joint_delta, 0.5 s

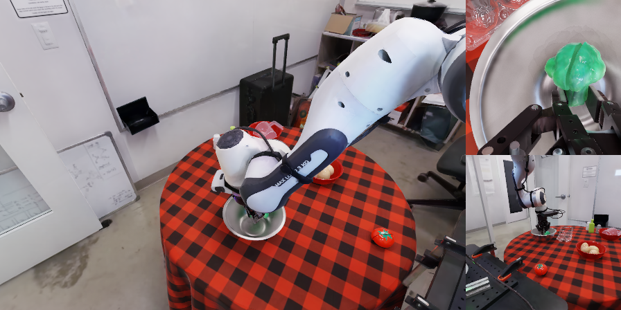R joints 8 56 5 -90 -23 138 -48, 636 121 40, -6 -19 -98, -97 22 2, 27. Camera 305 489 699, 58 -52 -63, -68 -73 -4

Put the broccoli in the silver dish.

R509528488525493507515473
